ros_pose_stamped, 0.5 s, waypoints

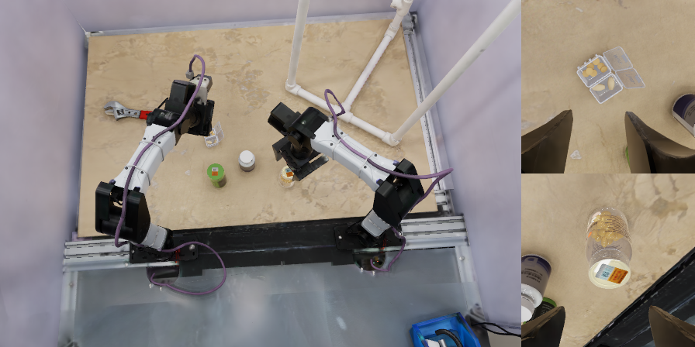R 194 -75 139, 0 -1 -100, -85 -53 1, 68. L 343 167 126, 47 -25 -85, -32 -94 10, 44. Camera -123 19 1215, 27 -1 -96, -6 -100 -1
right_pose: {position: {x: 0.1942, y: -0.0753, z: 0.1392}, orientation: {x: 0.875, y: -0.484, z: 0.003, w: 0.005}}
right_gripper: {position: 0.0680}
left_pose: {position: {x: 0.3429, y: 0.1672, z: 0.1260}, orientation: {x: 0.950, y: -0.143, z: 0.260, w: 0.093}}
left_gripper: {position: 0.0443}

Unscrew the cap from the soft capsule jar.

right_pose: {position: {x: 0.1937, y: -0.0745, z: 0.1392}, orientation: {x: 0.875, y: -0.484, z: 0.001, w: 0.006}}
right_gripper: {position: 0.0681}
left_pose: {position: {x: 0.3339, y: 0.1418, z: 0.1556}, orientation: {x: 0.839, y: -0.318, z: 0.398, w: 0.192}}
left_gripper: {position: 0.0614}
